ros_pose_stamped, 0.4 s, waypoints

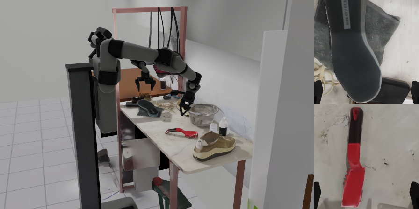R 441 -62 155, -21 20 -96, 61 79 3, 89. L 352 363 172, -1 0 -100, -99 12 1, 88. Camera -363 -1632 837, 35 87 -34, 93 -37 0
right_pose: {position: {x: 0.4406, y: -0.0618, z: 0.1553}, orientation: {x: -0.317, y: -0.937, z: -0.062, w: 0.134}}
right_gripper: {position: 0.0887}
left_pose: {position: {x: 0.3518, y: 0.3629, z: 0.1723}, orientation: {x: 0.665, y: -0.747, z: -0.003, w: 0.002}}
left_gripper: {position: 0.0885}

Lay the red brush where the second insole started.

right_pose: {position: {x: 0.4440, y: -0.0919, z: 0.1364}, orientation: {x: -0.374, y: -0.916, z: -0.051, w: 0.134}}
right_gripper: {position: 0.0900}
left_pose: {position: {x: 0.3517, y: 0.3628, z: 0.1722}, orientation: {x: 0.665, y: -0.747, z: -0.003, w: 0.002}}
left_gripper: {position: 0.0900}
